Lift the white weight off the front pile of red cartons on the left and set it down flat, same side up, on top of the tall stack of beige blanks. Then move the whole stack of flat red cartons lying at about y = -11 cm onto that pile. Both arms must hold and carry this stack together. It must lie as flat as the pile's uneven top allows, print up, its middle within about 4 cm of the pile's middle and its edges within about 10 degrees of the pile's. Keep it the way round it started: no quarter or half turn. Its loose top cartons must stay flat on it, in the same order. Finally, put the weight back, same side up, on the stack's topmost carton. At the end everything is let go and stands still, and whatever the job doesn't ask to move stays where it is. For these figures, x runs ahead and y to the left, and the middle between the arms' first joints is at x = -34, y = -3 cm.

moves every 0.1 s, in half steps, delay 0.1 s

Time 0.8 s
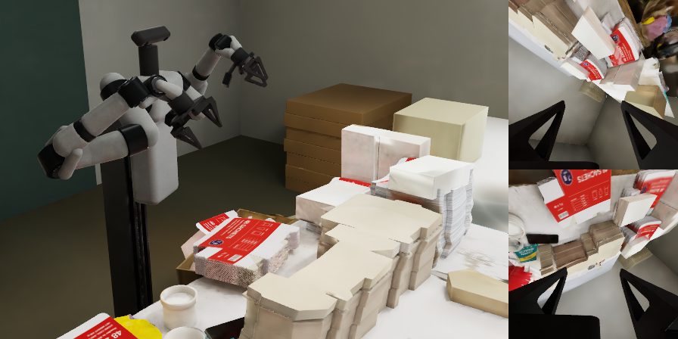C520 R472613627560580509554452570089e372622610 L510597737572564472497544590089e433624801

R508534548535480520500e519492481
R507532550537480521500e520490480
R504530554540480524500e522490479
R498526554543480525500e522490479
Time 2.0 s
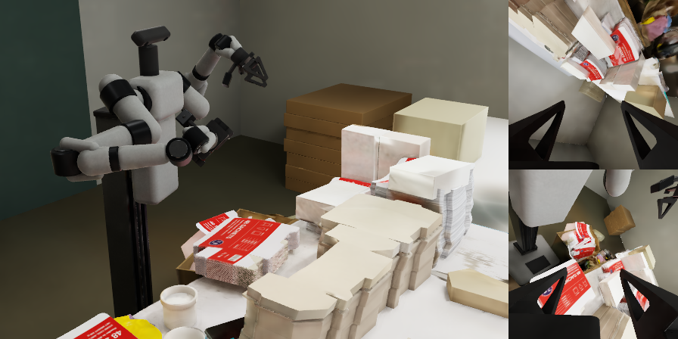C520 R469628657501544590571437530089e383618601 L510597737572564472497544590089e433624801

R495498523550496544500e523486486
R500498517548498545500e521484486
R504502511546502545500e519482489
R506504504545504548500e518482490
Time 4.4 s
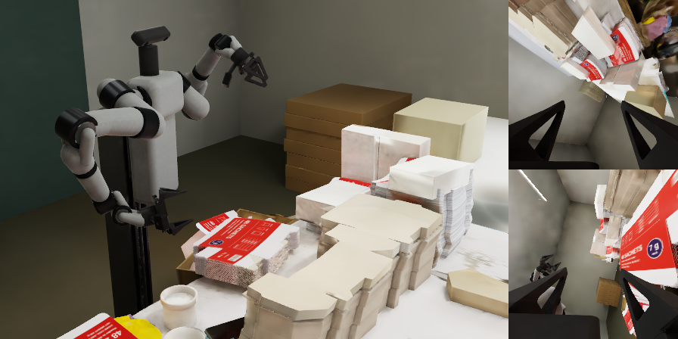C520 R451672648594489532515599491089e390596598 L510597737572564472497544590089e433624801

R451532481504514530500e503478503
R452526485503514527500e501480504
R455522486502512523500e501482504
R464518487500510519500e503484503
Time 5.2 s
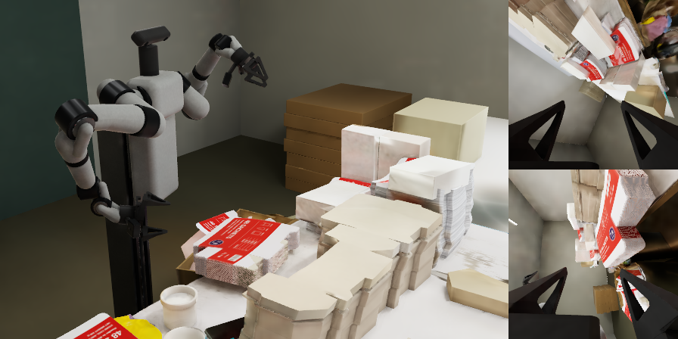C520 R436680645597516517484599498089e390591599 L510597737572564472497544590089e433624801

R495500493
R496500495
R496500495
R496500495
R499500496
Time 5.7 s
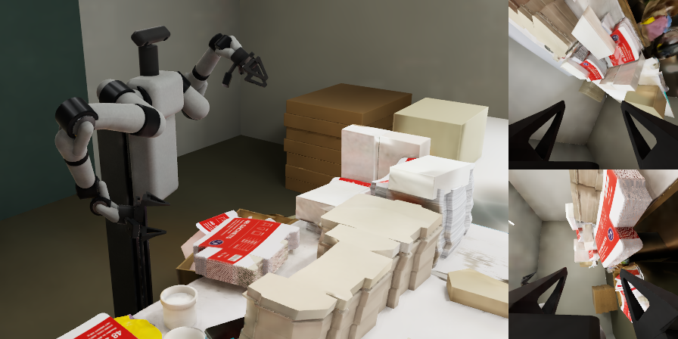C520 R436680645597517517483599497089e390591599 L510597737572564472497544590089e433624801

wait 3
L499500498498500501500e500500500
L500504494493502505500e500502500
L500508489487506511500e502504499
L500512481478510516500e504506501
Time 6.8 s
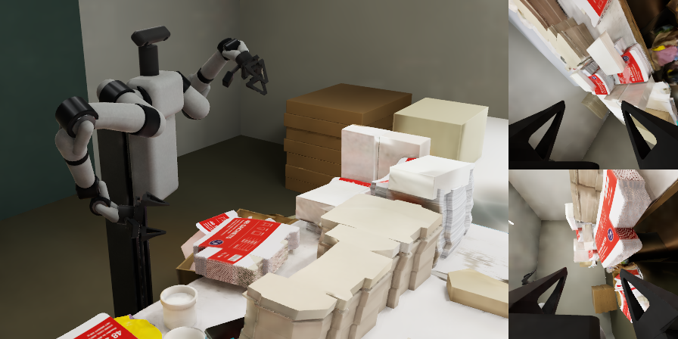C520 R436680645597517517483599497089e391590599 L509601730552566447496565576089e434626801

L503494473448512533500e505516496
L506490475443512537500e505518496
L510486480438512541500e504520494
L516480486434510542500e504522494
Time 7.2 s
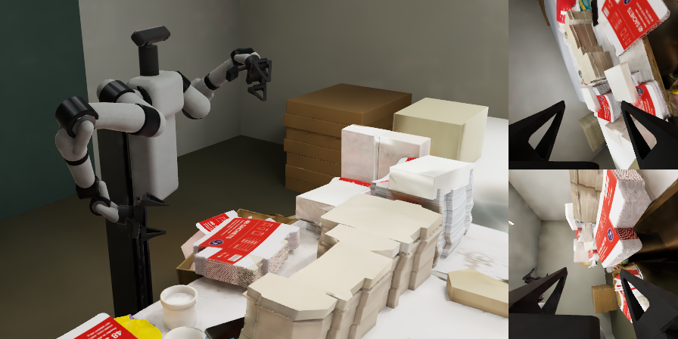C520 R436680645597517517483599497089e391590599 L510601725531554422482584551089e435629800

L523478494432506547500e504524492
L533478503429504551500e504524492
L545482512428502553500e505526490
L556492520429500557500e505526490
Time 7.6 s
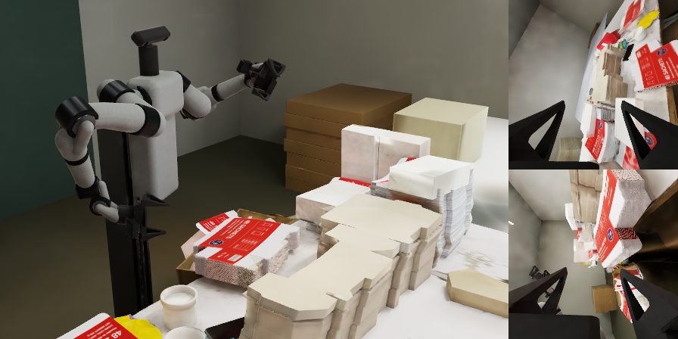C520 R436680645597517517483598497089e391590599 L516598723512511401447585502089e436634798

L562502527430498559500e504526488
L570518530430496561500e502528487
L576538530434494564500e501528485
L578556530435494568500e501528485
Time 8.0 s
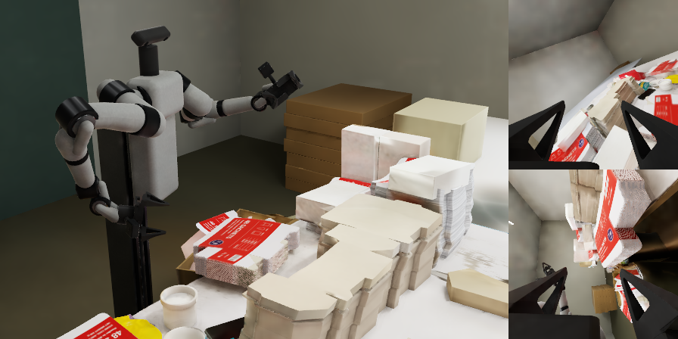C520 R436680645597517517483598497089e391590599 L528601727517472405419551470089e437639796

L576574524438496571500e500526483
L571594515443496571500e500526483
L561608504447496572500e500524481
L548622492451498572500e498524482
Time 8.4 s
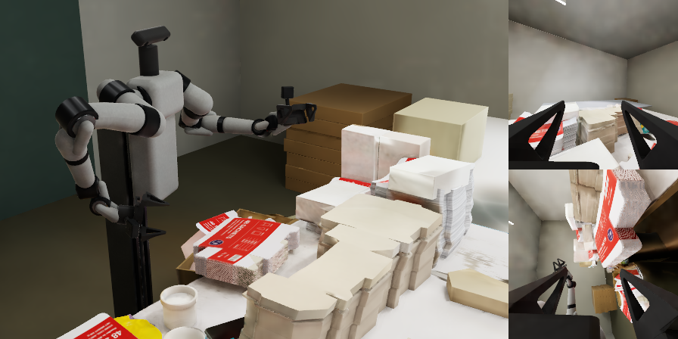C520 R436680645597517517483598497089e391590599 L544622730545449427411479460089e437645792

L535632479455500571500e497522480
L520634465459502570500e499520479
L505632454463506568500e498518482
L489628445468508565500e498518482
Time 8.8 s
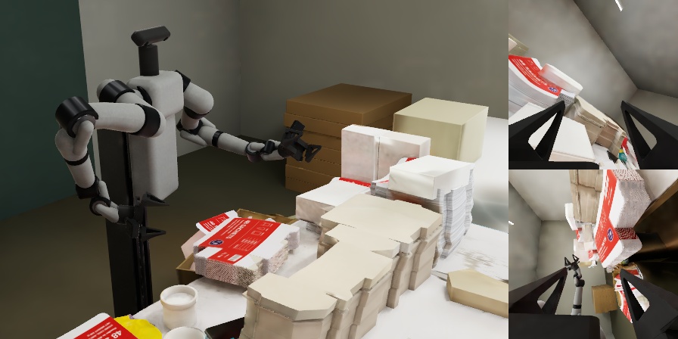C520 R436680645597517517483598497089e391590599 L548648725567457439432432473089e436649789

L478620438470508559500e498516482
L466608434473508556500e498514484
L460594436478510550500e499512485
L456580437480510545500e499510485
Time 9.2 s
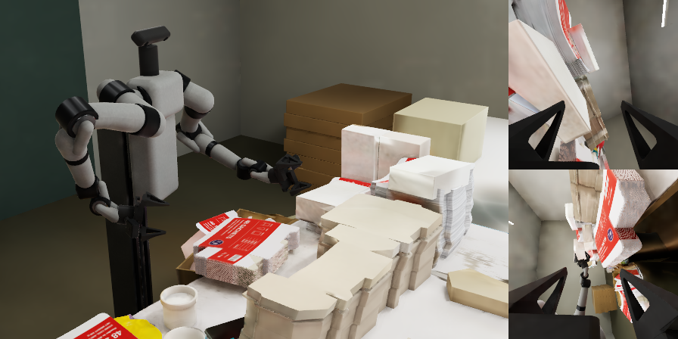C520 R436680645597517517483598497089e391590599 L541675710578479441471404495089e435652786

L457570443484510540500e500508487
L459554449486510533500e499508490
L466540459490508525500e499506492
L474528469492506520500e500504494
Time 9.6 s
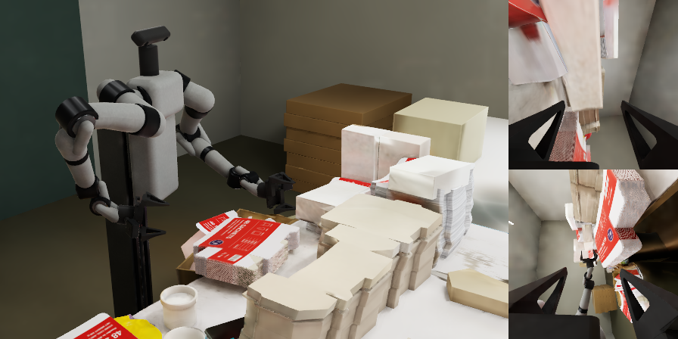C520 R436680645597517517483598497089e391590599 L532687699578492437495400506089e435653784

L487516481496502512500e501502496
L497506492e501502497
hold
hold
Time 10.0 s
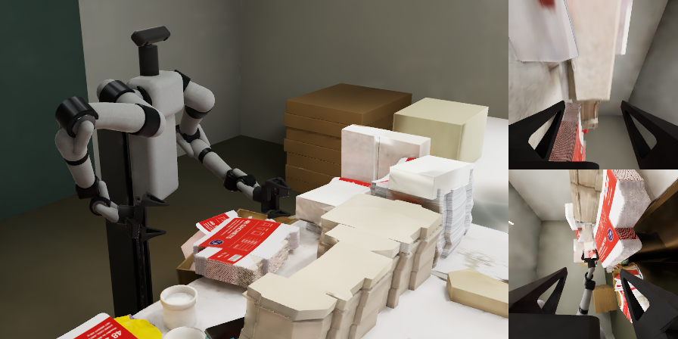C520 R436680645597517517483598497089e391590599 L530689697577495436500400508089e435654783

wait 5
L508498497
L513498493
L521496488498496501500
L528494484496494501500
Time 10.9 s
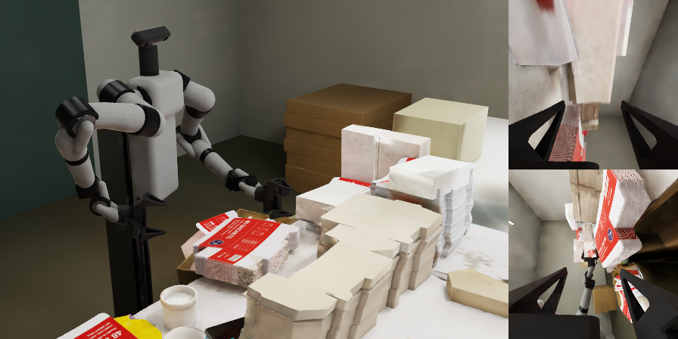C520 R436680645597517517483598497089e391590599 L533689696578496438501400508089e436655781

L529494481
L527492482500496500500
L524494483
L517496483
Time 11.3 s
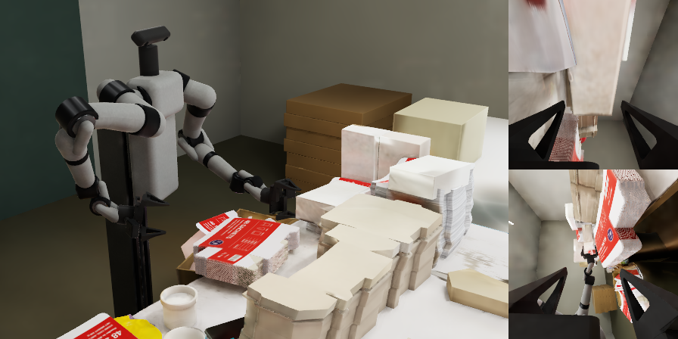C520 R436680645597517517483598497089e391590599 L538688693580496440502401510089e439657777

L518498485
L519496481
L523494475
L527494475
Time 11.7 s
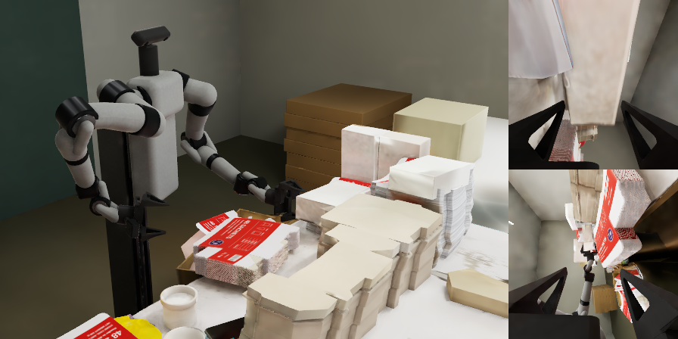C520 R436680645597517517483598497089e391590599 L542689690580496441502400509089e442659774

L524494479
L517494481
L510496481
L509498484
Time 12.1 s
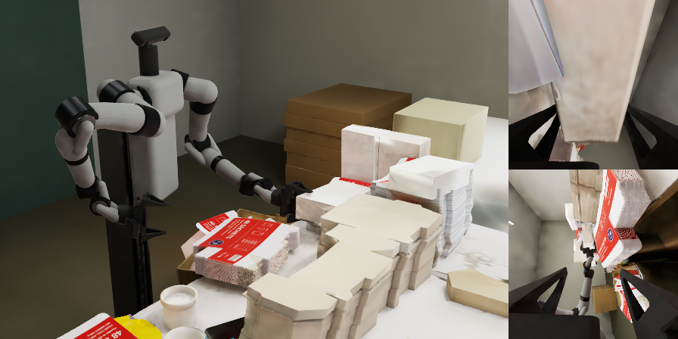C520 R436680645597517517483598497089e391590599 L547688687581496441502400510089e446660770

L510498486
L511496488
L510496486
L508498487
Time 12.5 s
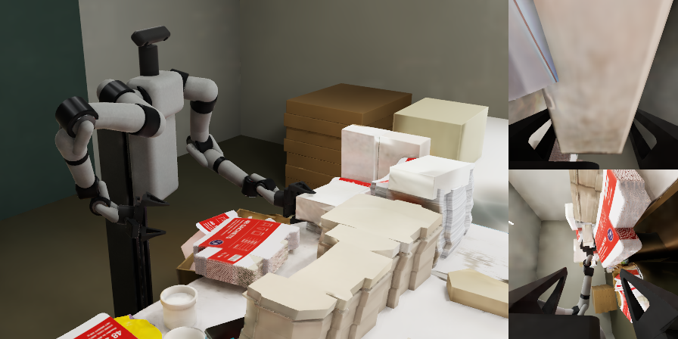C520 R436680645597517517483598497089e391590599 L549688685581496441502400510089e448660768

L501498491
L498498494
L497500497
L496500495
L496500495
L497500497
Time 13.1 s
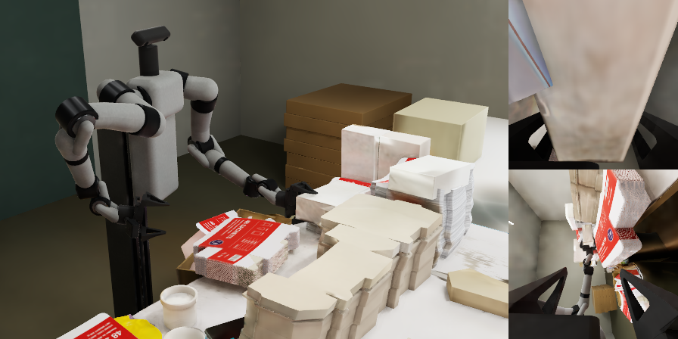C520 R436680645597517517483598497089e391590599 L550688684581496441502400510089e449660767

hold
hold
hold
L500500500500500500460
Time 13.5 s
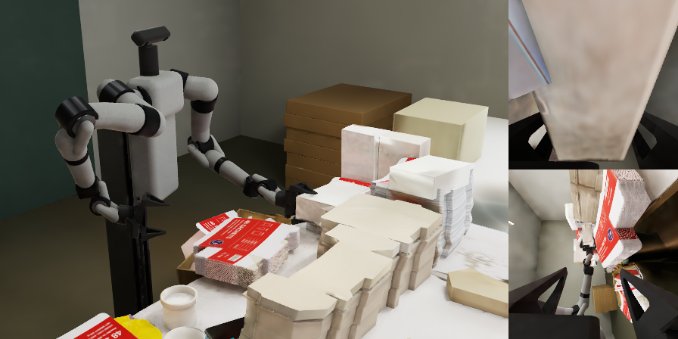C520 R436680645597517517483598497089e391590599 L550688683580496441502400509089e449660767

L500500500500500500460
L500498500500500500460
L500498500499500498460
L500496500499500498460
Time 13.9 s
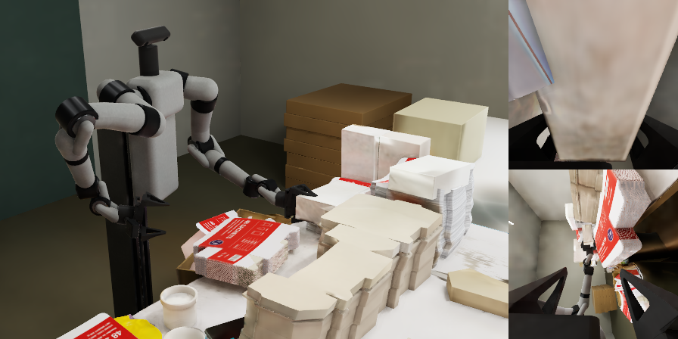C520 R436680645597517517483598497089e391590599 L550688684580496441502400509077e449660767

L500490500
L500482500
L498466501
L496448501
L491434503495502498490
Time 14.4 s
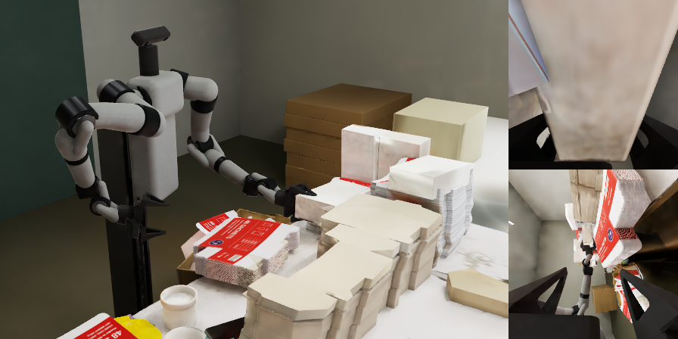C520 R436680645597517517483598497089e391590599 L548687684580500440505400506077e448660769

L490422508494500494490
L499428503492500490490
L509438497493500487490
L519438493493498486490
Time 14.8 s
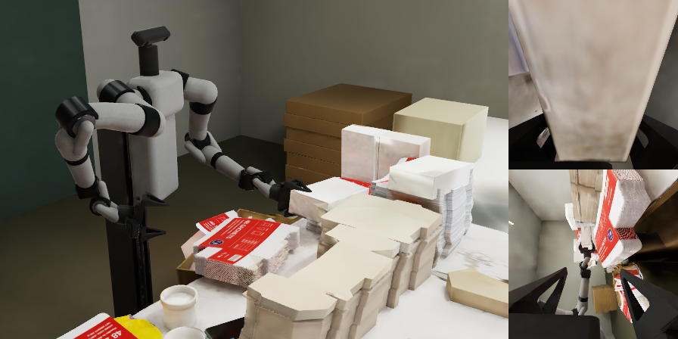C520 R436680645597517517483598497089e391590599 L545685686580504440509401505077e445659772

L519438493491498486490
L519438493491500486490
L517438494491500486490
L517442494493498486490
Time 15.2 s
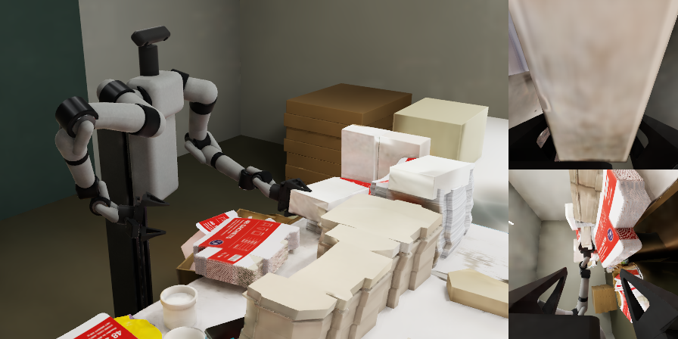C520 R436680645597517517483598497089e391590599 L545685686580504440509401506077e446659772

L517448494495500485490
L516458497495500487490
L513468502497500491490
L506480498
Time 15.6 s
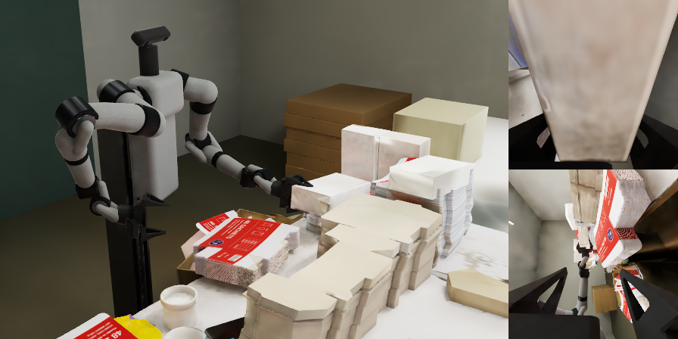C520 R436680645597517517483598497089e391590599 L547680686580499440505400508077e446659772

L501492496
hold
hold
hold
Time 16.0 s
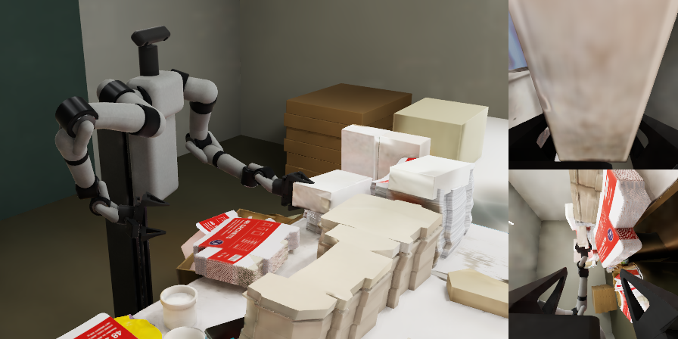C520 R436680645597517517483598497089e391590599 L547678685580497440503400509077e446658772

hold
hold
hold
hold
L495492493
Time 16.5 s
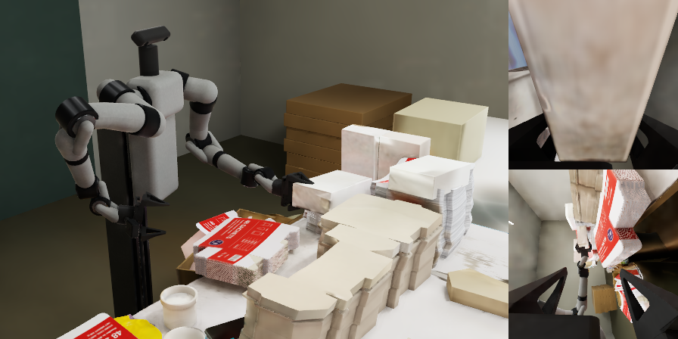C520 R436680645597517517483598497089e391590599 L547678685580497440503400509077e446658772

L489484487502498499490
L475462473
L466446459502498499490
L456432448504496499490
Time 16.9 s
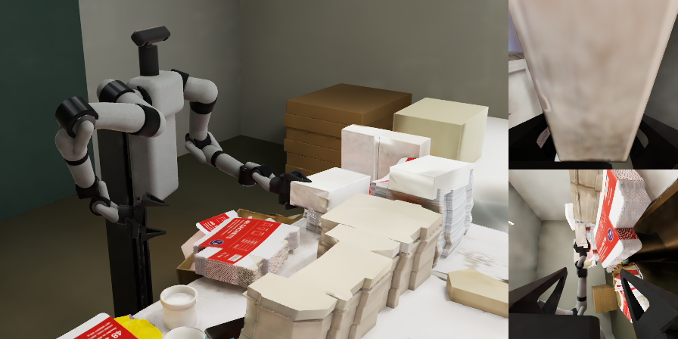C520 R436680645597517517483598497089e391590599 L543672680581497441502400507077e446659770

L449430440504496501490
L459430432504496499490
L472430427503496497490
L486440431e541504449
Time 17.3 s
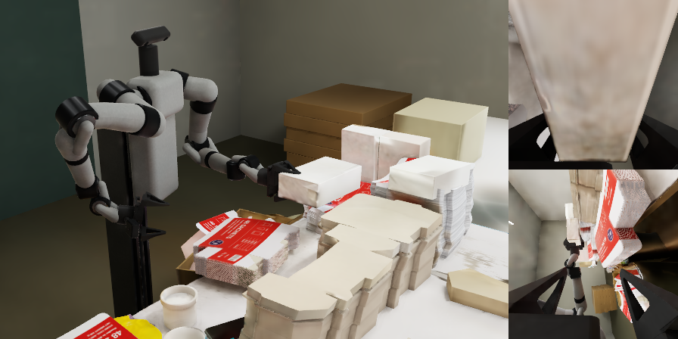C520 R436680645597517517483598497089e391590599 L534660666581500442501400502077e447661764

L496454434e546498450
L501474438504498499490
L501480436
L498476429
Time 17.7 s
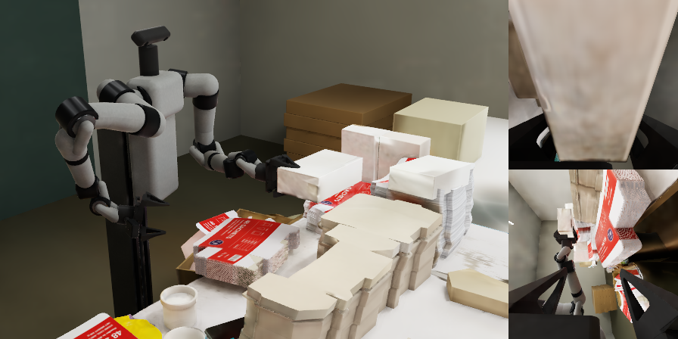C520 R436680645597517517483598497089e391590599 L534653654582499443500400502077e455661754

L497470425502500499490e541490437
L497476455e539486465
L500476453
L505480443
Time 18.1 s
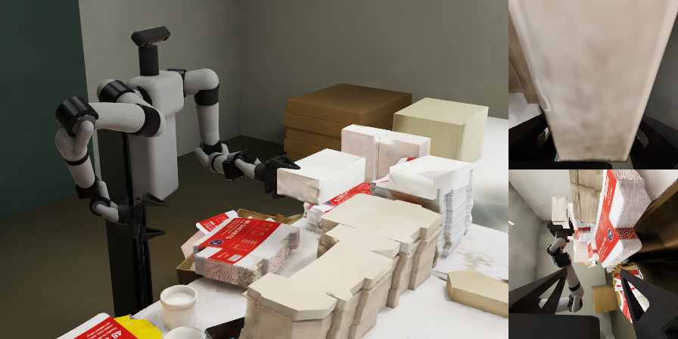C520 R436680645597517517483598497089e391590599 L534650643582499442499400501077e461660745

L499482424501502502490
L494478417500510500490e538476444
L500478417499512498490e544468450
L509480425499512496490
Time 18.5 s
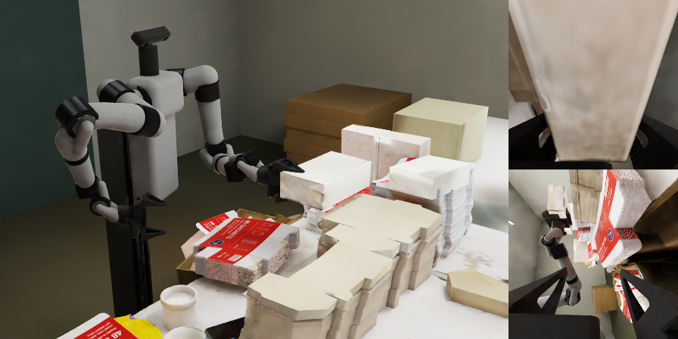C520 R436680645597517517483598497089e391590599 L536648628579501439500400499077e467656734

L512486426499514496490
L510492420497520499490
L512496419498522501490
L512502426497520499490e532464459
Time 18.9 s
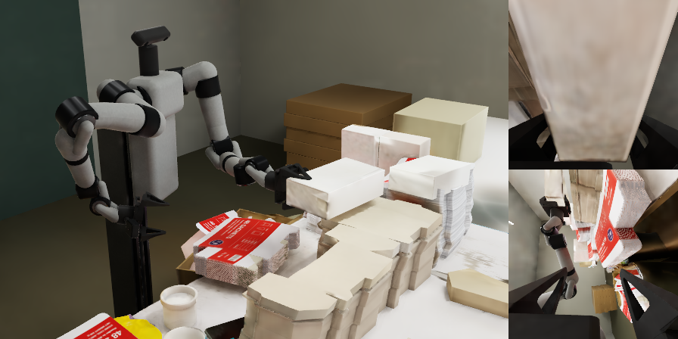C520 R436680645597517517483598497089e391590599 L539649617573500432500400499077e472652727

L513500434497518499490e532462463
L507498442497516499490
L500490453496512499490
L496494465496508499490
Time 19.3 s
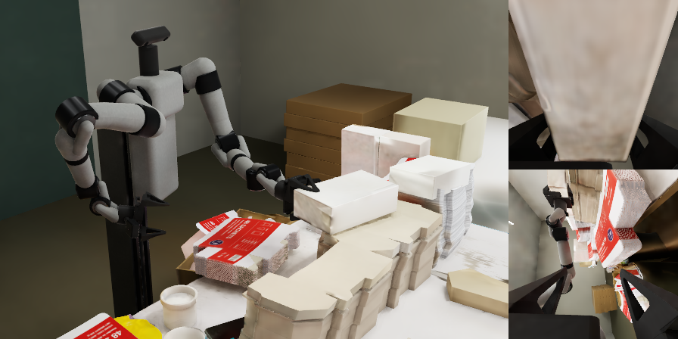C520 R436680645597517517483598497089e391590599 L543654606564501423500400499077e477646721

L496498472498506501490
L496502476
L495500479499504503490
L492500477
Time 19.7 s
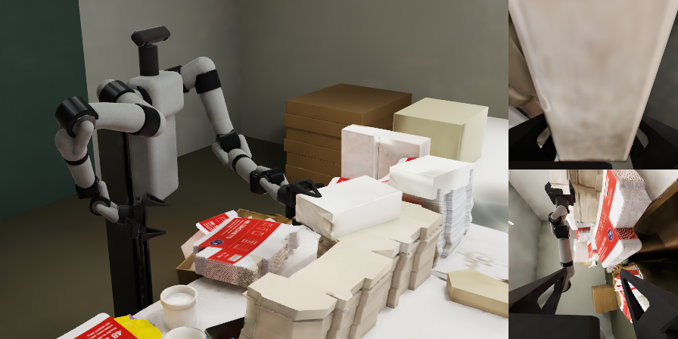C520 R436680645597517517483598497089e391590599 L544656604562501422500400498077e478644718

L493504479
L491508480499504503490e504488488
L491514480501506504490e505488490
L488514485501504504490
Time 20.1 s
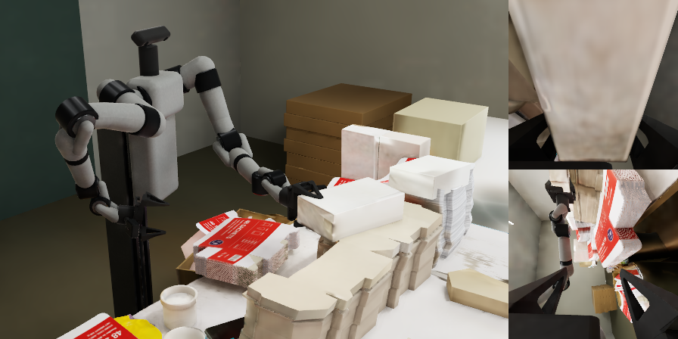C520 R436680645597517517483598497089e391590599 L545656602561500420499400499077e479643717

L488514489501502504514
L488514489502502506514
L487514492502500506512
L487526494503500509500
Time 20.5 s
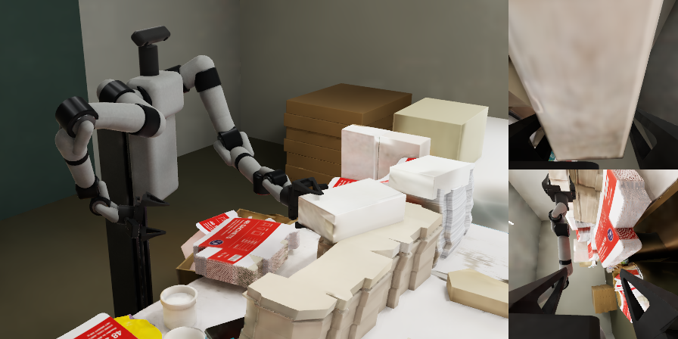C520 R436680645597517517483598497089e391590599 L545654601560497420496400501090e479642716

L486532496504500511500
L488530496504500511500
L489524498503500508500
L489526498503502508500
